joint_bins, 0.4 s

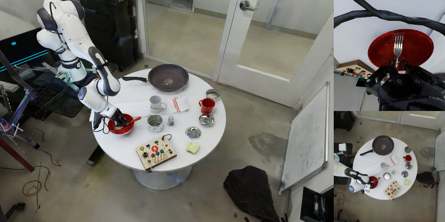R joints -28 36 -2 -117 70 152 -122, 552 -261 49, 43 26 -86, -50 87 1, 34. Camera 1063 -893 1061, -23 61 -76, 94 35 0

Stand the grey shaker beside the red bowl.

134 98 117 113 105 117 152 101
